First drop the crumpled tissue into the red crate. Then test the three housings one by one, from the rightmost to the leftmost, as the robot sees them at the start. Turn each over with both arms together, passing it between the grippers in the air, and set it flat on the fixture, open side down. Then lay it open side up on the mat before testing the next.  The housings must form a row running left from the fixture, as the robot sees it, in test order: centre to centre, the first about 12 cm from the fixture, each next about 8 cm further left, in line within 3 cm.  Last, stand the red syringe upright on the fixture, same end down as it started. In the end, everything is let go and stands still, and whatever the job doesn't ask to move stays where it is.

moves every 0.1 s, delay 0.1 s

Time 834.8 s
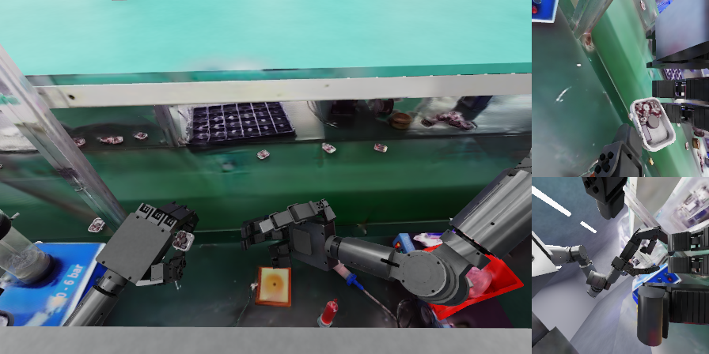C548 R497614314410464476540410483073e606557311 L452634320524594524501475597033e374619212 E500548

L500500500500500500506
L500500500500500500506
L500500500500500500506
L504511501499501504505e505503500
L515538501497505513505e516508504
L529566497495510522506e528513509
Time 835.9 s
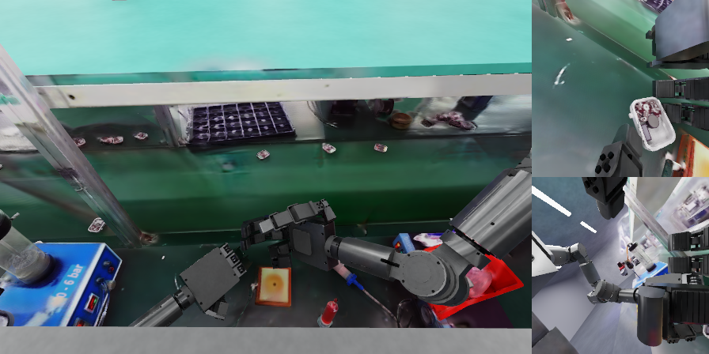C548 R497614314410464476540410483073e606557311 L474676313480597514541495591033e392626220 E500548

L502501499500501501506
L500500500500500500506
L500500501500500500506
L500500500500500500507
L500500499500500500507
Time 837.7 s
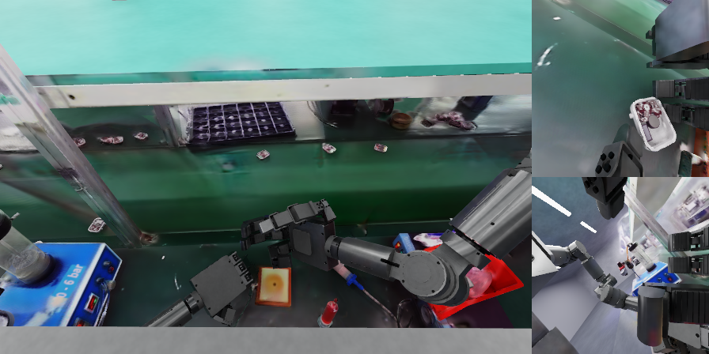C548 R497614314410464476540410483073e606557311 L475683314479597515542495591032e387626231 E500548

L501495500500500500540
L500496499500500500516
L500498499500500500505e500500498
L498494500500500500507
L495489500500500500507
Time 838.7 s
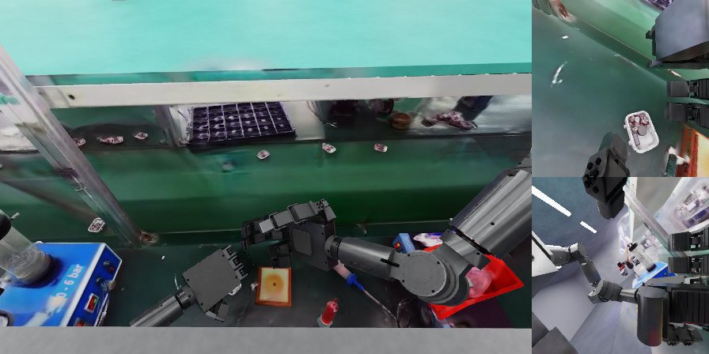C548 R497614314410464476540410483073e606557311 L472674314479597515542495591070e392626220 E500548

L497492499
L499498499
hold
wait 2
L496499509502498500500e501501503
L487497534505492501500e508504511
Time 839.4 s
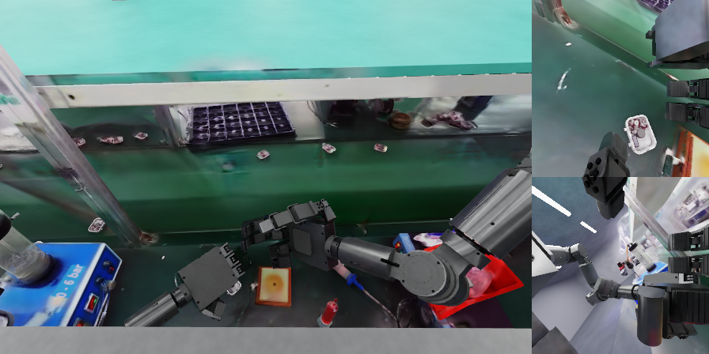C548 R497614314410464476540410483073e606557311 L470672314479597515542495591070e394626219 E500548

L474494562509483501500e519507521
L458486586513476502500e528508531
L444480597513470502500e536507540
L433474596513466502500e541503547
L428472585511463501500e543496552
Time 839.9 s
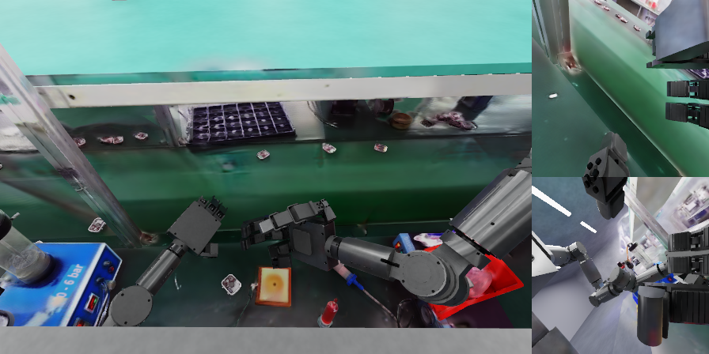C548 R497614314410464476540410483073e606557311 L449666354467592522502477597070e407628233 E500548

L427474570508462500500e545489554
L436480549503463498500e544482553
L450485530499466498500e542476549
L469492514496470495500e539472544
L485497502493476495500e533471535
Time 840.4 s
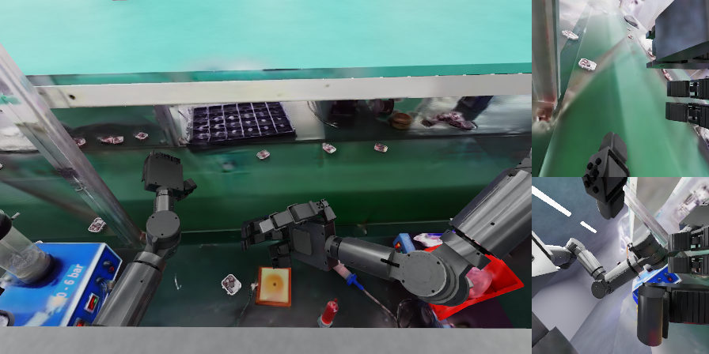C548 R497614314410464476540410483073e606557311 L415656382457590502442471576070e429620259 E500548

L496499496492482495500e526473527
L502500493493487496500e519479519
L505500495496493498500e511487511
L502500499e504495504
L500500500
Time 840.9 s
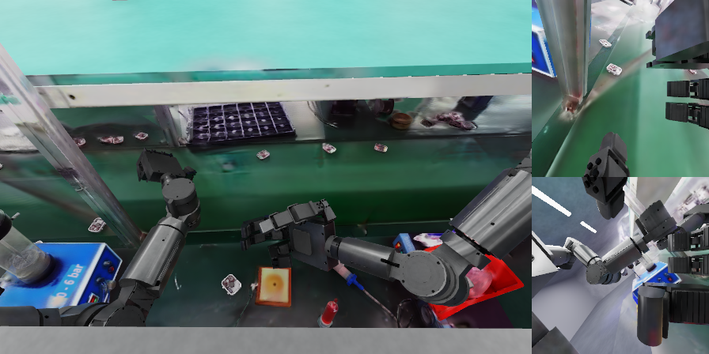C548 R497614314410464476540410483073e606557311 L414656380464592481423483561070e441609271 E500548

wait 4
B500500494
B500500489
B500500484
B500500483
B500500480
B500500479
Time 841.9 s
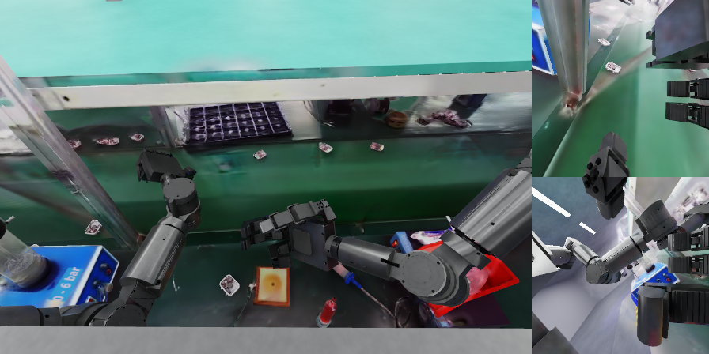C548 R497614314410464476540410483073e606557311 L414656381464591481423483561070e441609271 E500548

B500500479
B500500479
B500500479
B500499479
B500499479
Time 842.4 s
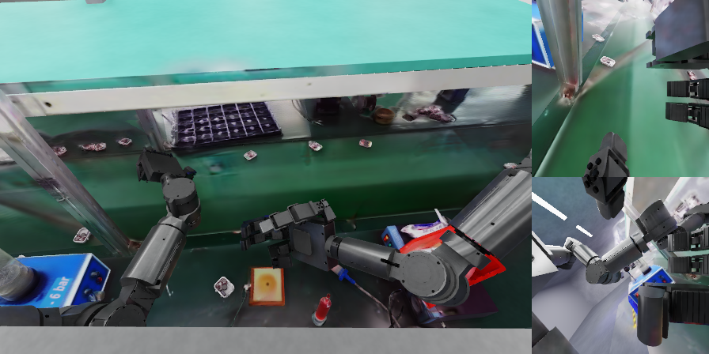C548 R498614314410464477540410483073e607557310 L415656381464591481423483562070e441609272 E500548

B500499479
B500499478
B500499479
B500499479
B500500479
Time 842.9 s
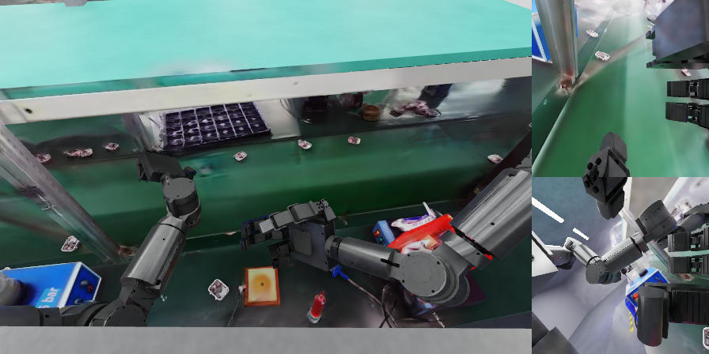C548 R497614314410464476540410483073e606557311 L414656381464591481423483561070e441609271 E500548

B501500479
B501500479
B501499479
B501499479
B501499479
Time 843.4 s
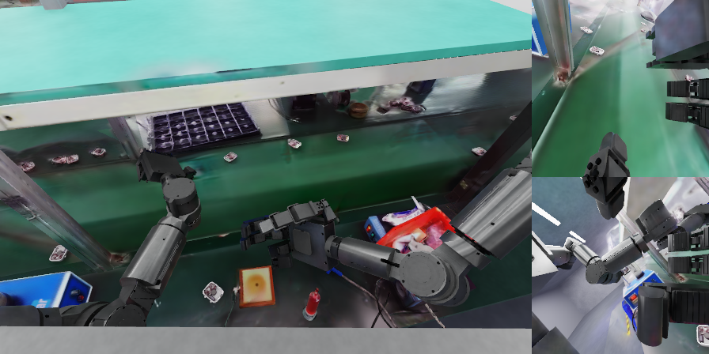C548 R495614317410464476540410483073e605557314 L413656384464591481423483561070e439609274 E500548

B501500479
B501500478
B501500478
B501500479
B501500479
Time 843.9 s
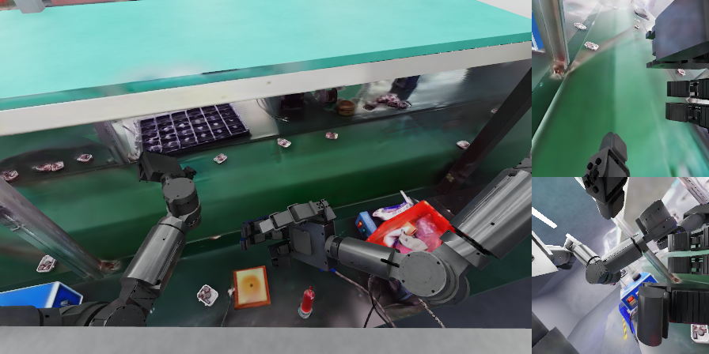C548 R496614317410464477540410483073e605557313 L413656384464591481423483562070e439609275 E500548

B501500479
B501500479
B501500479
B501499479
B501499479
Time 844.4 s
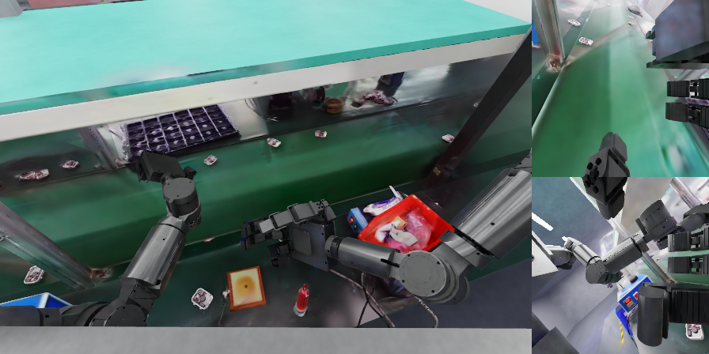C548 R496614317410464477540410483073e605557313 L413656384464591481423483562070e439609274 E500548

B501500484
B501500490
B501500494
hold
hold
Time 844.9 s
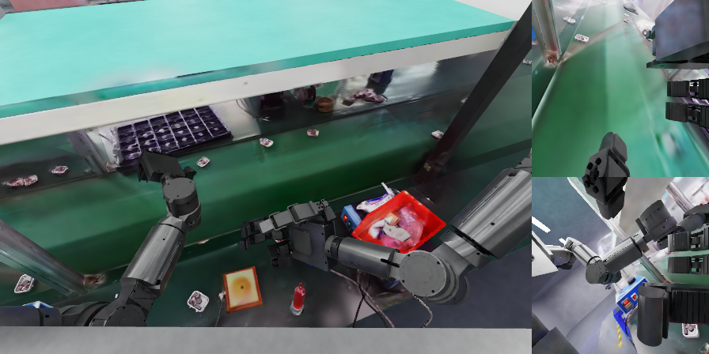C549 R495616313410464476540410483073e604559310 L412657379464591481423483561070e438611270 E500548

hold
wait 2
L487506495500496499500e496502501
L451519480498485499500e485507505
L408532459495472499500e471512510
L380537436494461498500e460514514
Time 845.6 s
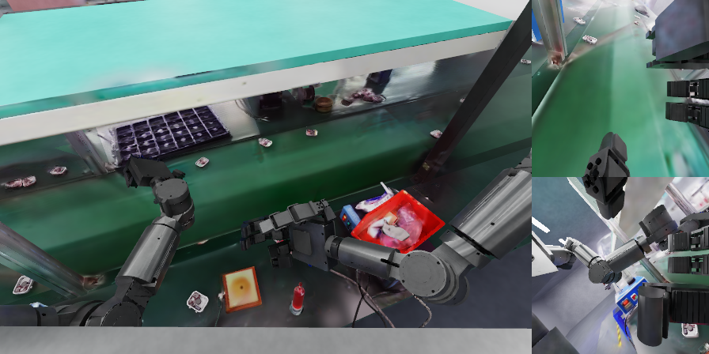C549 R495616313410464476540410483073e604559310 L391665371471591471411486543070e431613273 E500548

L370534415495453497500e451514515
L379524403497449497500e445511515
L402513403499451497500e446506513
L426504413500456497500e451502510
L455501435501466497500e462499508
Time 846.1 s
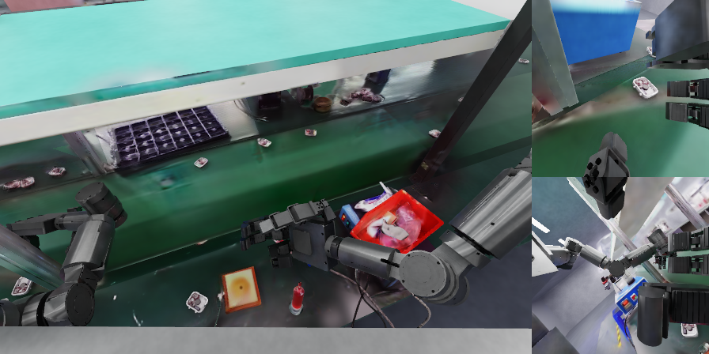C549 R495616313410464476540410483073e604559310 L337676327509590457407492465070e409618278 E500548

L476499462501479498500e476498504
L492499486501492499500e491499501
L498500498
hold
hold
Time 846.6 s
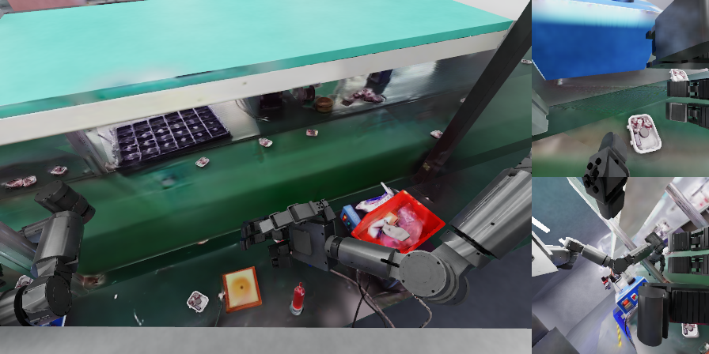C549 R495616313410464476540410483073e604559310 L327676313522590462419495442071e399617281 E500548

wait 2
L498501499
L497503499
L496503499
L496503500
L496503500
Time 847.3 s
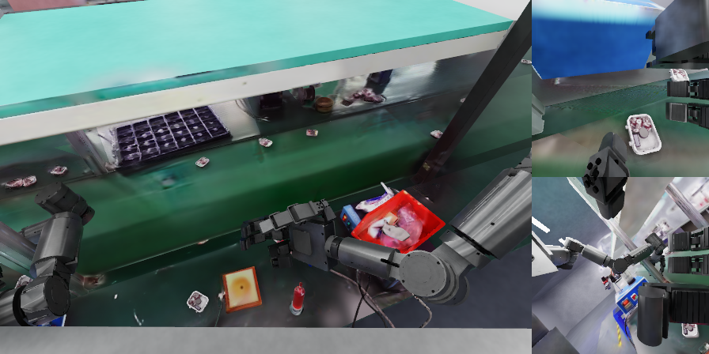C549 R495616313410464476540410483073e604559310 L326677312522590462419495442071e399617281 E500548

L497502500
L498501500
L499502500
L500503500
L500503500
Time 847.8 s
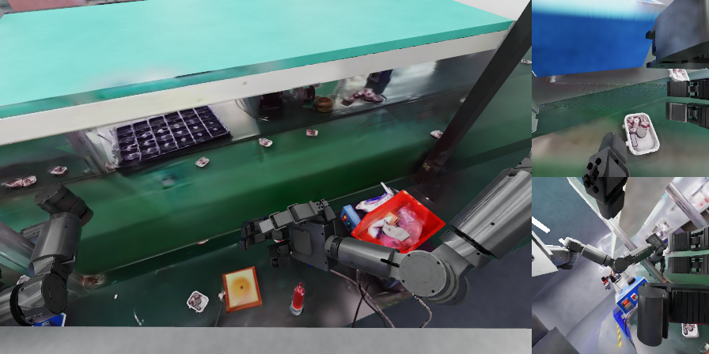C549 R495616313410464476540410483073e604559310 L325679312522590462419495441071e398617282 E500548

L500502500
L500502500
L500502500
L500502500
L500503500
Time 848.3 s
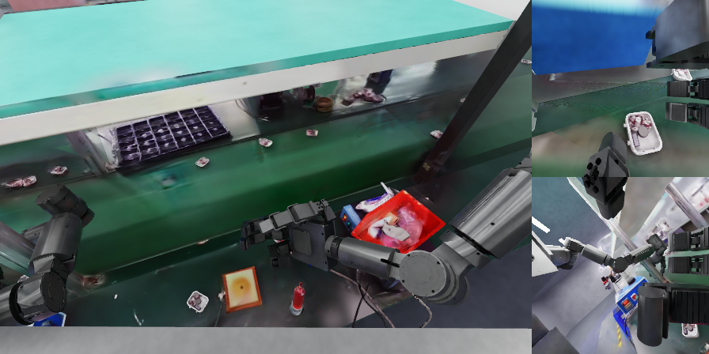C549 R495616313410464476540410483073e604559310 L325680312522590462419495441071e397616282 E500548

L500503500
L500502500
L500502500
L500502501
L500502500
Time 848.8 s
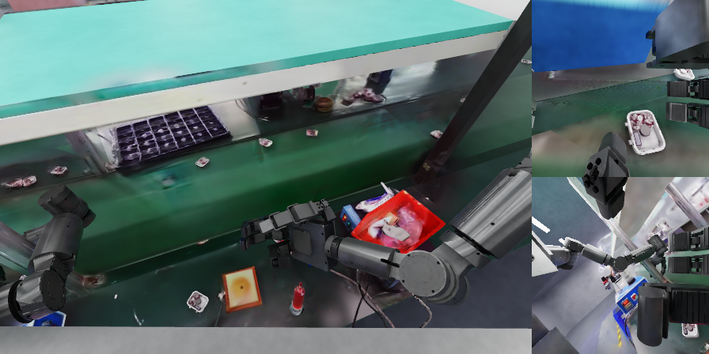C549 R495616313410464476540410483073e604559310 L325681312523590462419496441071e397616283 E500548

hold
hold
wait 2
L498503501
L497506501500501500500
L498504501500501500481
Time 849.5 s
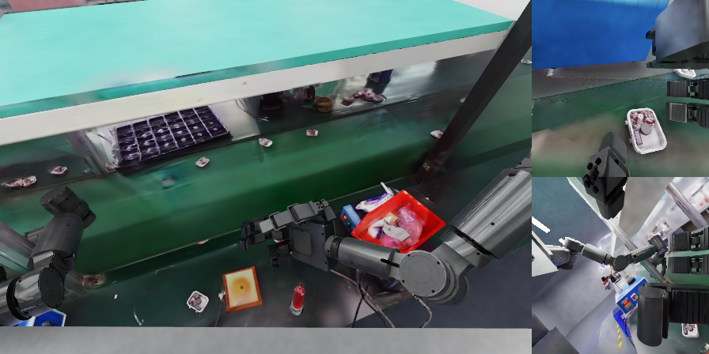C549 R495616313410464476540410483073e604559310 L325683312523590462419496442071e396615284 E500548

L500502500500500500481
L500506500
L499510500500500500496
L499506500
L500502501499501500482
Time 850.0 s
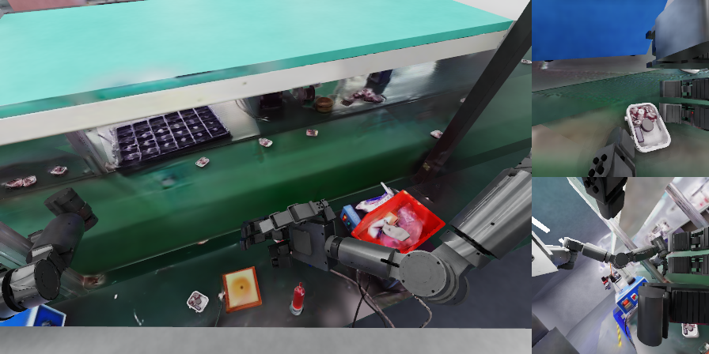C549 R495616313410464476540410483073e604559310 L325686312522590462419496442046e394612287 E500548

L500503500500500500484
hold
L500501501500500500505
L500499501500501500505
L500497501500500500505
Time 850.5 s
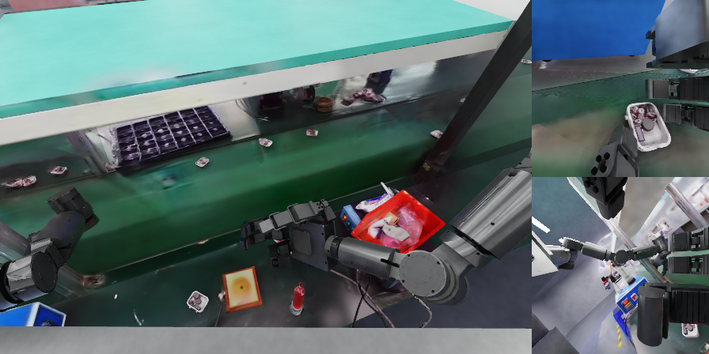C549 R495616313410464476540410483073e604559310 L324686313521590461418495443032e394611288 E500548

L501493499500500500505
L500487499
L501488499
L500488499
L500488499
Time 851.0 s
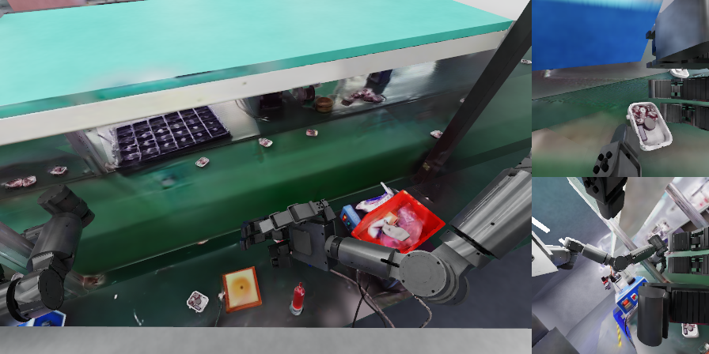C549 R495616313410464476540410483073e604559310 L324679313521590462418495443032e396616282 E500548

L500487500
L500493501
hold
hold
hold
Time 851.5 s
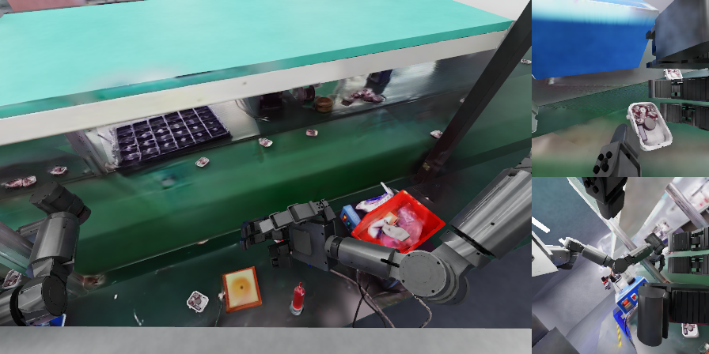C549 R495616313410464476540410483073e604559310 L324676313521590461418495443032e399618280 E500548

hold
L504500505500504501500e504502497
L515501520499515503500e515509487
L535501538498528504500e528514475
L560499552499537504500e538517464
L584495555501541503500e543514457
L600488552503541501500e544509455
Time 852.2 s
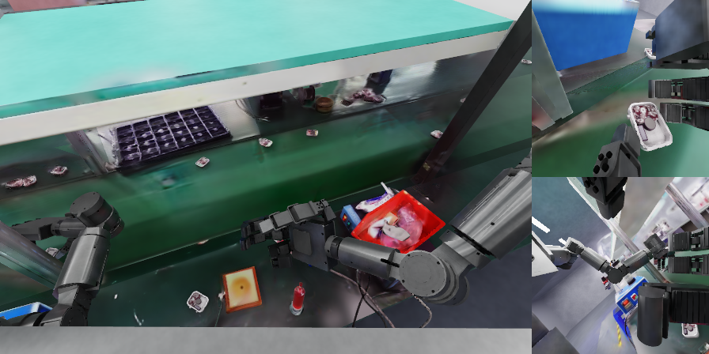C549 R495616313410464476540410483073e604559310 L349675334493590458401489493032e412623267 E500548

L599481540505535500500e539504458
L583478527506526498500e530499467
L551484513504515498500e518498479
L519495504502505500500e507499492
L503500501
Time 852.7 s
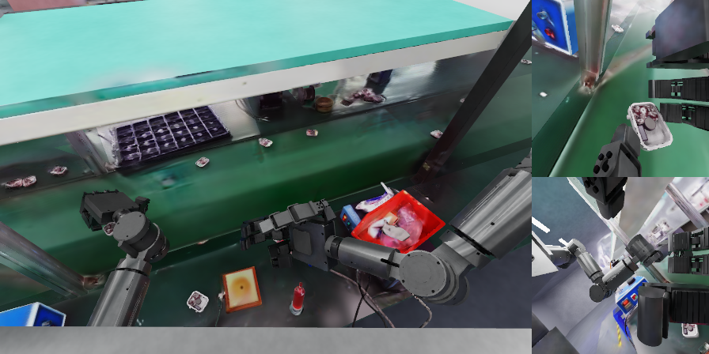C549 R495616313410464476540410483073e604559310 L384666347478593471406488532032e426625252 E500548

hold
hold
hold
L502498500501502500500e499501496
L508492501504507502500e494505485
L519487501507514505500e487508473
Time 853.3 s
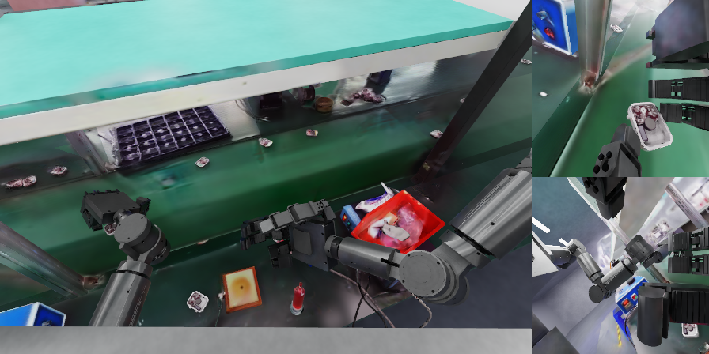C549 R495616313410464476540410483073e604559310 L385665347476594474408486535032e424626247 E500548

L534483498509520506500e482509461
L549480491510525504500e477507452
L564480480509529500500e473503446
L575481468508530497500e471498443
L579480458506529494500e472492446
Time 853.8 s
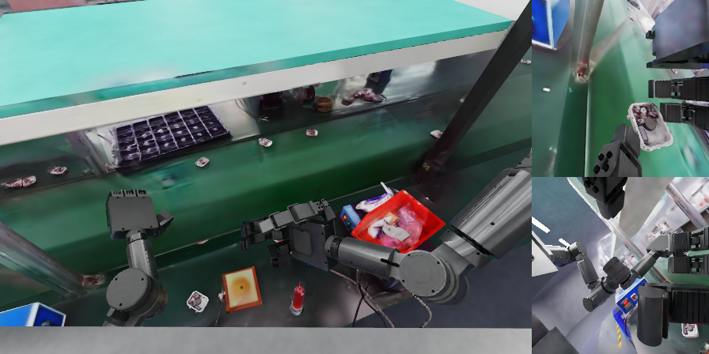C549 R495616313410464476540410483073e604559310 L415653340469595507433473570032e413628224 E500548

L574480450503527491500e473488450
L562480452502523489500e476487459
L546484459501517491500e481488469
L526490474500509495500e490492483
L509497490499503498500e497497494
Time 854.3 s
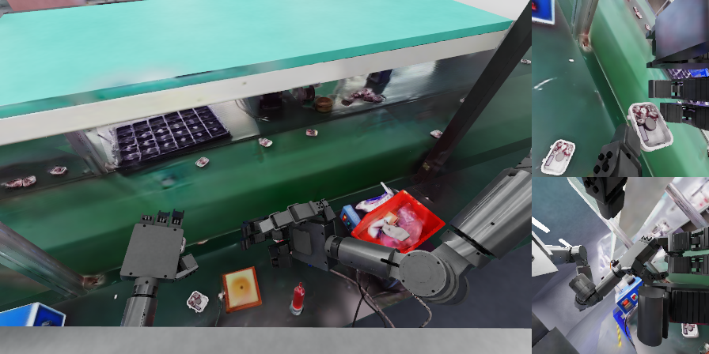C549 R495616313410464476540410483073e604559310 L443643318489598519459478589032e402623205 E500548

L502500499
L500500500
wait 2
B500504506
B499508511
B498513517
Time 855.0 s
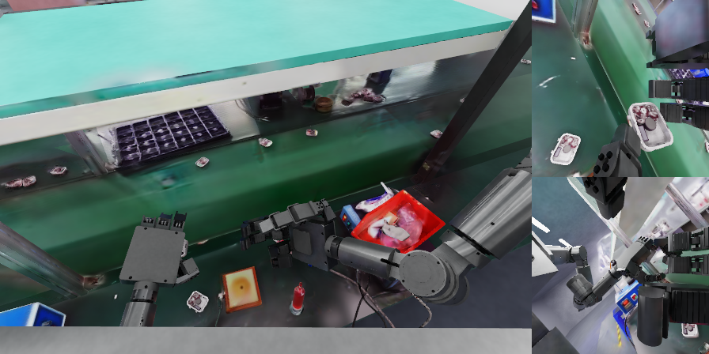C549 R495616313410464476540410483073e603559310 L443643318489598519459478589032e401622203 E500548

B498516518
B498517520
B498517521
B498517521
B498517521
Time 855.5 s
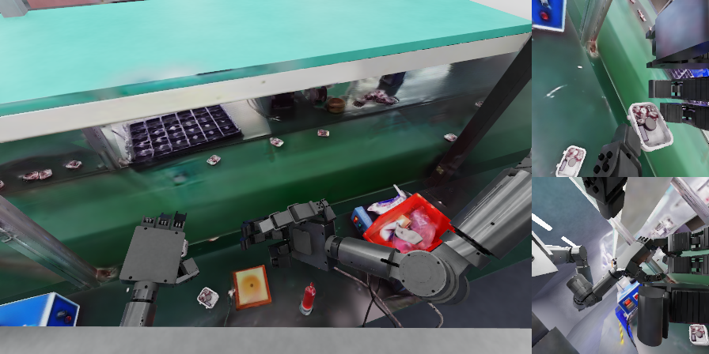C548 R495614314410464475540410483073e604557312 L444641318489598519458478588032e403621203 E500548

B498517521
B498517521
B498517521
B498517521
B498517522
